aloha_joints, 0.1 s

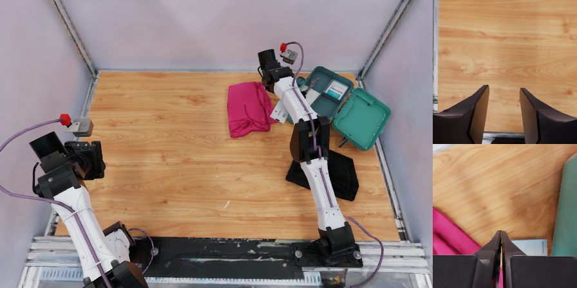R joints 16 157 151 -48 34 31, 620 -209 56, 62 -40 -67, -47 -88 9, 0. L joints 35 47 54 -56 22 24, 203 380 207, 71 3 -70, 3 -100 -1, 37. Camera -170 18 979, 50 2 -87, 2 -100 -1
[0.606, 0.820, 0.936, -0.971, 0.392, 0.424, 0.43, 0.287, 2.746, 2.642, -0.829, 0.598, 0.540, 0.00]

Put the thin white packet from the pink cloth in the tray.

[0.606, 0.820, 0.936, -0.971, 0.392, 0.424, 0.43, 0.288, 2.742, 2.612, -0.828, 0.668, 0.480, 0.00]
